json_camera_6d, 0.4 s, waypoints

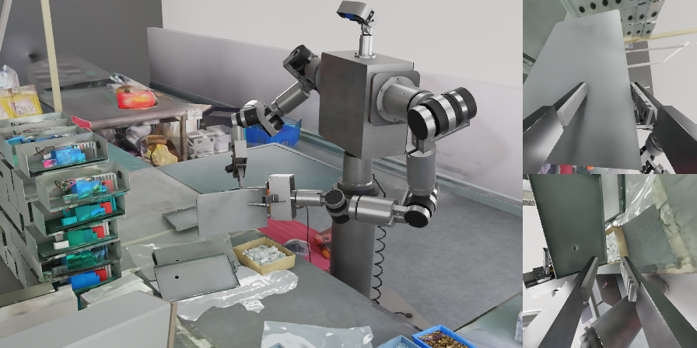R -72 44 2007, 9 86 -51, -11 52 85, 24. L -33 75 1858, -90 -1 43, -7 -98 -16, 47. Camera 924, 0 -94 -34
{"right": {"position": [-0.072, 0.044, 2.007], "rotation": [-0.991, 0.019, -0.136, -0.107, 0.518, 0.849], "gripper": 0.024}, "left": {"position": [-0.033, 0.075, 1.858], "rotation": [-0.425, 0.175, -0.888, -0.067, -0.985, -0.162], "gripper": 0.047}}

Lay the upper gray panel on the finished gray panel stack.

{"right": {"position": [-0.086, 0.057, 1.929], "rotation": [-0.997, -0.021, 0.079, 0.029, 0.814, 0.581], "gripper": 0.024}, "left": {"position": [-0.031, 0.075, 1.861], "rotation": [-0.432, 0.171, -0.886, -0.067, -0.985, -0.158], "gripper": 0.035}}
